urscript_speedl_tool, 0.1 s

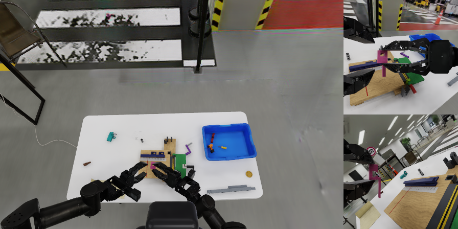R -121 1164 317, -81 25 54, -17 76 -62, 35. L -173 1140 304, 57 59 58, -17 77 -62, 59. Camera 1339, -2 87 49, 100 2 0

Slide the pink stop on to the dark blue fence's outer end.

speedl(in_tool([0.003, -0.004, 0.000, 0.00, 0.00, 0.00]), a=5) # right
rq_move(255) # right
speedl(in_tool([0.000, 0.000, 0.000, 0.00, 0.00, 0.00]), a=5) # left
rq_move(109) # left
